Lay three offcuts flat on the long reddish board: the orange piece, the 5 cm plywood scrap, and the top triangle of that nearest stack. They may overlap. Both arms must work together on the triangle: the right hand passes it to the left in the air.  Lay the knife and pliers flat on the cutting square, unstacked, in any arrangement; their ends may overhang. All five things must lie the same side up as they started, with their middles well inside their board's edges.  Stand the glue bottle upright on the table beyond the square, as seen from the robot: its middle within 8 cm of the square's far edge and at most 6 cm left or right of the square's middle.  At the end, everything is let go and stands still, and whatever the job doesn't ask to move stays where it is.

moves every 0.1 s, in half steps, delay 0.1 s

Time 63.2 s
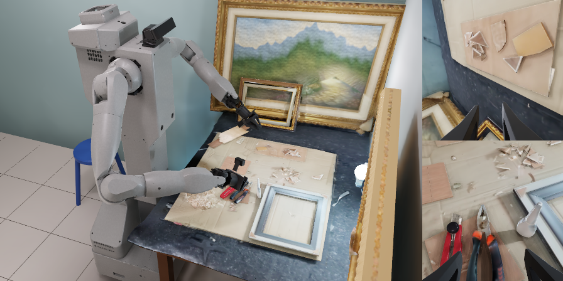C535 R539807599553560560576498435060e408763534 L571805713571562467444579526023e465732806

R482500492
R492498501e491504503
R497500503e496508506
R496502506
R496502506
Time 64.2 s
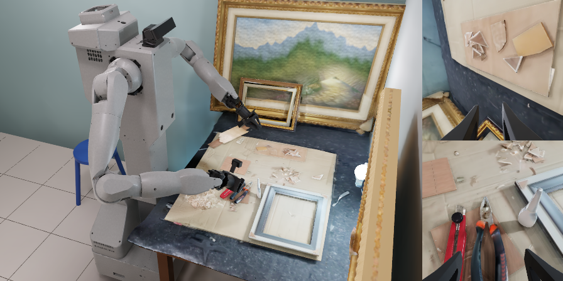C535 R536807597552560561577499436060e405762533 L571805713571562467444579526023e465732806

hold
hold
hold
hold
hold
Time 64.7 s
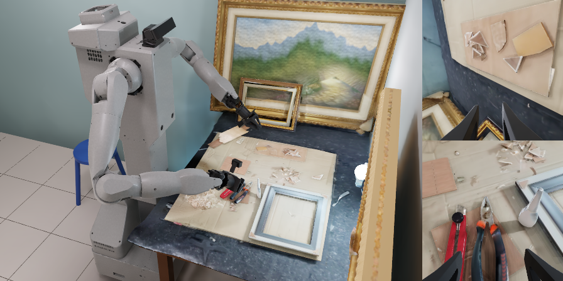C535 R536807598552560561577499436060e405762533 L571805713571562467444579526023e465732806

hold
hold
hold
hold
hold
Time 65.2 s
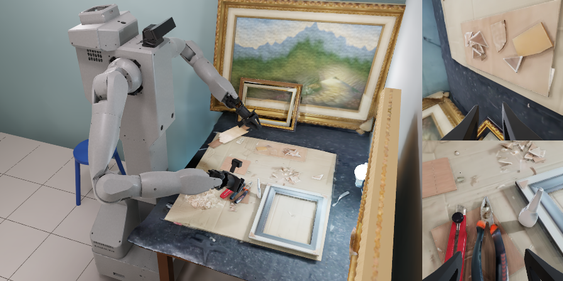C535 R536807598552560561577499436060e405762533 L571805713571562467444579526023e465732806

done
